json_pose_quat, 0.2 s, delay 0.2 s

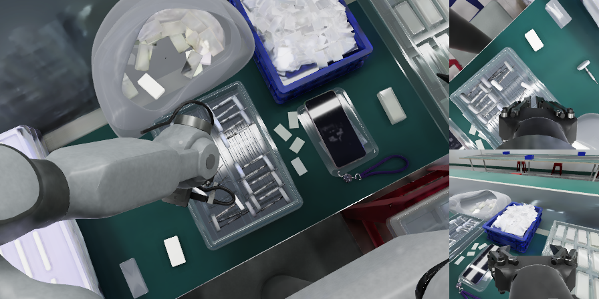R 300 -449 216, 75 34 -57, 41 -91 0, 89. L 341 85 98, 0 1 -100, 66 75 1, 14. Camera 170 102 1144, 18 -9 -98, -46 -89 0
{"right": {"position": [0.300, -0.449, 0.216], "rotation": [0.098, -0.867, -0.184, -0.452], "gripper": 0.089}, "left": {"position": [0.341, 0.085, 0.098], "rotation": [0.000, 0.354, 0.935, 0.003], "gripper": 0.014}}

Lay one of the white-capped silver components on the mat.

{"left": {"position": [0.335, 0.074, 0.089], "rotation": [-0.003, 0.403, 0.915, 0.002]}}
